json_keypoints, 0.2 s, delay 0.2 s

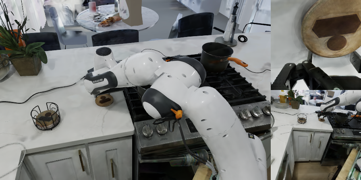R 752 -178 9, 27 -16 -95, 56 83 2, 66. Camera 75 481 767, 44 -65 -62, -82 -57 1
{"arm": {"points": [719.6, -159.6, 122.8, 728.1, -214.1, 7.8, 776.5, -142.7, 9.9]}}

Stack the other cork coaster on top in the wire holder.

{"arm": {"points": [678.3, -112.3, 124.0, 687.1, -169.7, 10.6, 733.9, -97.8, 10.3]}}
